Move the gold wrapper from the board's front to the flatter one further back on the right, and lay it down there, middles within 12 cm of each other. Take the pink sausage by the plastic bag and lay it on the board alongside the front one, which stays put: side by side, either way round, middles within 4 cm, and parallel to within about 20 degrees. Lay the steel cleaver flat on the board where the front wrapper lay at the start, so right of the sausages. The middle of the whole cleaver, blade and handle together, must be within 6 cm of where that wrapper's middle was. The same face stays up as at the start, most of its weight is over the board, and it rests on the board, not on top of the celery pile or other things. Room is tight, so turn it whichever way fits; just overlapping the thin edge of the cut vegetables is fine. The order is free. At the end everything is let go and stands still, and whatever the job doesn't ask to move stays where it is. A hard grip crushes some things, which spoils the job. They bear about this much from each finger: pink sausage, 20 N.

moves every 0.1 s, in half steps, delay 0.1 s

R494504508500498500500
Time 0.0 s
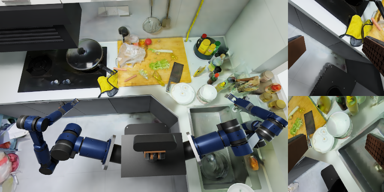C570 R638726326495583556580538453077 L389743323497584555578467554076

R487510513500494496500
R475524529500488494500
R464532542502484492500
R462540544500484490500
R458542548500482490500
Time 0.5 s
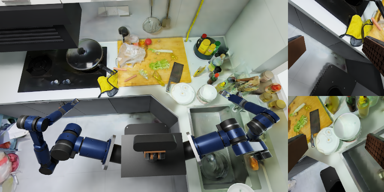C570 R628730338490580559586537465077 L389743323497584555578467554076

R456548546498480490500
R454550546498478490500
R450554546499476488500
R444556547501474488500
R432564551501470486500
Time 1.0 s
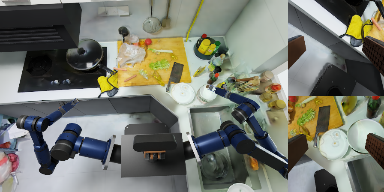C570 R614740354483578561594531486077 L389743323497584555578467554076

R424572553501468486500
R416578548499466486500
R412580546499468486500
R406580544501466486500
R404580540503466488500
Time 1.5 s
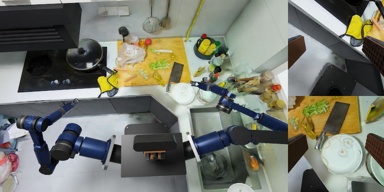C570 R592756372475577559597519516077 L389743323497584555578467554076

R402580536502468490494
R402582534501468488494
R398580531502468490494
R397576529502468492500
R399578525502468490500
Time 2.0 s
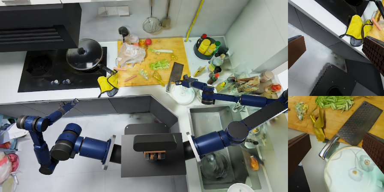C570 R569773384468577555591510540070 L389743323497584555578467554076

R397578525502468490500
R405572524502470490500
R413564520502474492500
R438546509500482494495
R462530500500488496495
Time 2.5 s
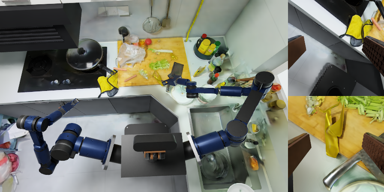C570 R545791393461578548577499563069 L389743323497584555578467554076

R480516497500494498500
R492508492
R496504490
R496504492
R496504492
R498504492
R498504496
R498502496
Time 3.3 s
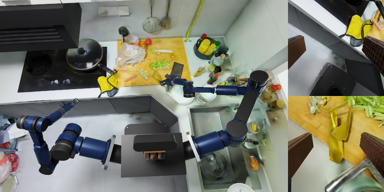C570 R543793393460578548576499565066 L389743323497584555578467554076

hold
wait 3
R494514506
R490526510
R477550519498498500500
R467570530
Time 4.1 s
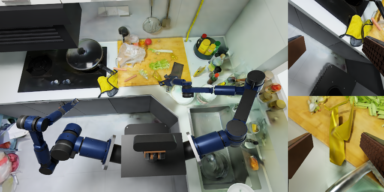C570 R541798395460579547575498566066 L389743323497584555578467554076

R471558525
R479542517
R485528511500498500494
R490518506500498500494
R496508504500500500487
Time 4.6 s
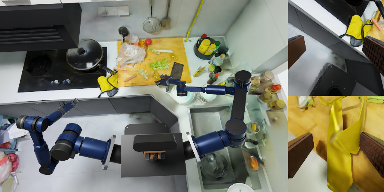C570 R535810401460579546575499566060 L389743323497584555578467554076

R498502500500500500487
R500500500500500500487
R500500500500500500487
R500500500500500500487
R500500500500500500487
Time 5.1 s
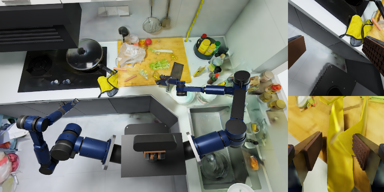C570 R535810401460579546575499566034 L389743323497584555578467554076

R500500500500500500487
R500500500500500500487
R500500500500500500487
R500500500500500500494
R500500500500500500494
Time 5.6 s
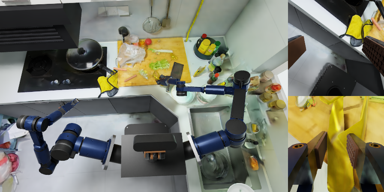C570 R535810401460579546575499566026 L389743323497584555578467554076

R500500500500500500494
R500500500500500500504
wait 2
R500484500
R500470500
R509450512500508500500
R517436523500514500500
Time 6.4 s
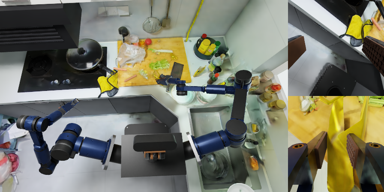C570 R535806401460579547575499566026 L389743323497584555578467554076

R543460558500518500500
R572488591500520500500
R582496600502522500500
R582498600502524500500
R580500600500522500500
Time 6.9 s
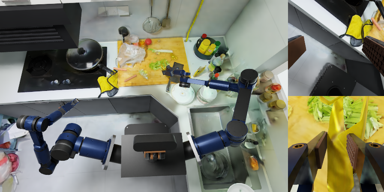C570 R551799421470579553586499550026 L389743323497584555578467554076

R580498600500522500500
R580498598500522500500
R580498598500522500500
R578500598500522500500
R576500598500522500500
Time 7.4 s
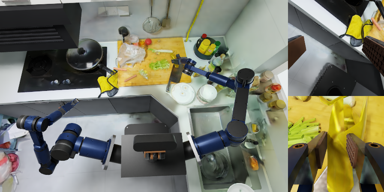C570 R577799451483579559596499529026 L389743323497584555578467554076

R566506587500522502500
R559512577500520502500
R532524544500514500500
R503530512500510500500
R498520500
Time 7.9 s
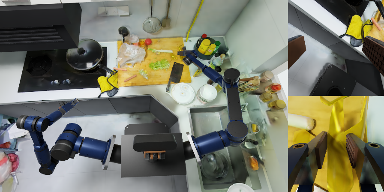C570 R589802467492579561599499514025 L389743323497584555578467554076

R498506500
hold
hold
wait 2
R500508500
R500518500
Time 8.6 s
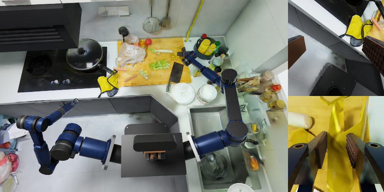C570 R589804467493579561599499513025 L389743323497584555578467554076

R498520500
R498520498
R500516498
R500512500
R502506500500500500514
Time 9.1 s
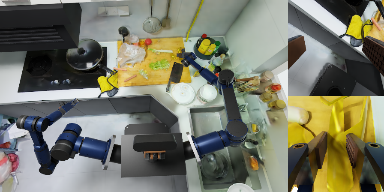C570 R589809467493579561599499513025 L389743323497584555578467554076

R506502500500500500510
R506500502500500500506
hold
hold
hold
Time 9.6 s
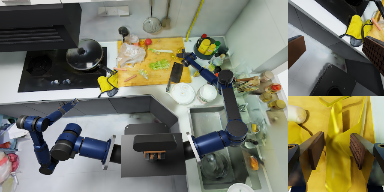C570 R590809467493579561599499513035 L389743323497584555578467554076

hold
R500490496
R500480492
R501456476
R500434460
R489444429486508501500
R473462401472516505500
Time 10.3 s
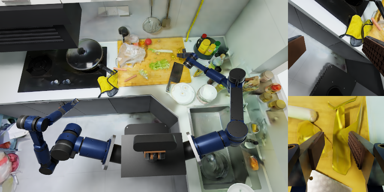C570 R589799456494582557600500510035 L389743323497584555578467554076

R455474392470518509500
R455482388470518509500
R453484388470518507500
R455484388470518507500
R453486388470518507505
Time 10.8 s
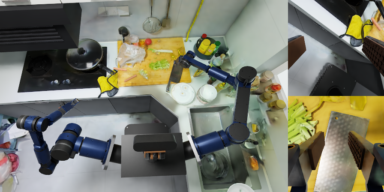C570 R576794424496595530599508490035 L389743323497584555578467554076

R455486388468518507505
R457486398472516507505
R460488406474516507500
R473492435482510503500
R486494463490504502500
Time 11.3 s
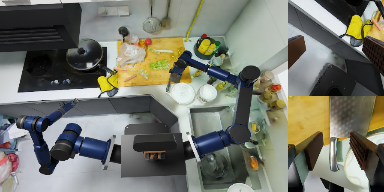C570 R566792399493600506596508473040 L389743323497584555578467554076

R493498484
hold
hold
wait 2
R494508490500502498500
R487516481
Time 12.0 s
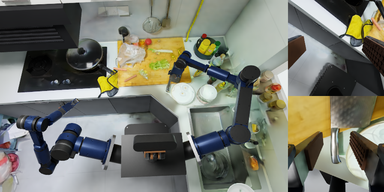C570 R564792396493600504595508471040 L389743323497584555578467554076

R485548483
R487580487
R490576492
R494562496
R498542498
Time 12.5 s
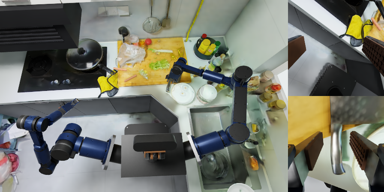C570 R561808393493600504595508471040 L389743323497584555578467554076

R500524498
R504510510500502500494
R507502522500502500494
R503500516500500500461
R500500502500500500465
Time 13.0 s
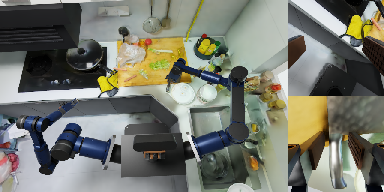C570 R562811396493600504595508470020 L389743323497584555578467554076

R500500500500500500480
R500500500500500500480
R498500498500500500480
R500500500
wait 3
R500488500
R498476500
R472466501500514502490
R446458500502526502490
